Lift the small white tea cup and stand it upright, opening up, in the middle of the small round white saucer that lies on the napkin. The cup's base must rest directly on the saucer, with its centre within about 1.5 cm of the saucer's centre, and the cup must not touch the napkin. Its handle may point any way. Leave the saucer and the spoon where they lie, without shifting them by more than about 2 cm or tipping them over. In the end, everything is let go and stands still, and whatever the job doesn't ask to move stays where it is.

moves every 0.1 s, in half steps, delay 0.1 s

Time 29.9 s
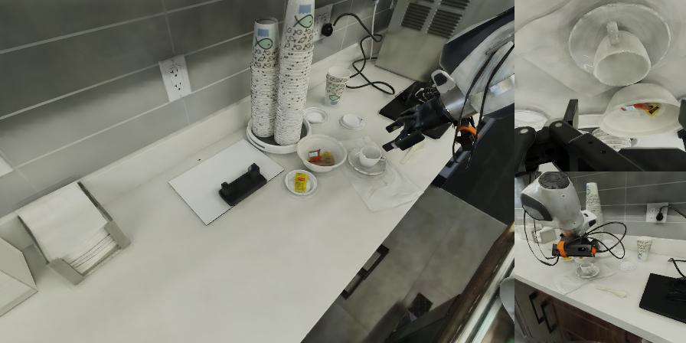C548 R590625395447582523460500408088e652493305

hold
hold
hold
hold
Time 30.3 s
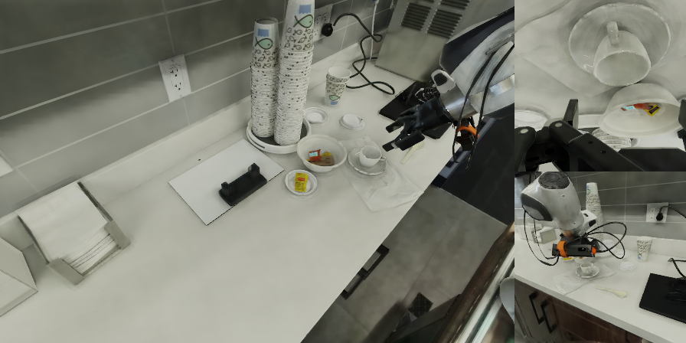C548 R590625395447582523460500408088e652493305

done
